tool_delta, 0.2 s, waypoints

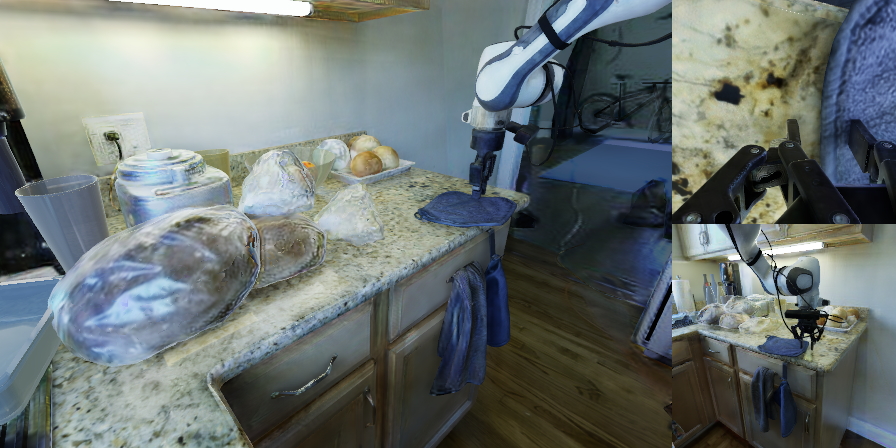R 369 307 832, 0 100 0, -62 0 -79, 41. Camera 326, -1 42 91, 100 3 0

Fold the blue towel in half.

R503505507501500502460
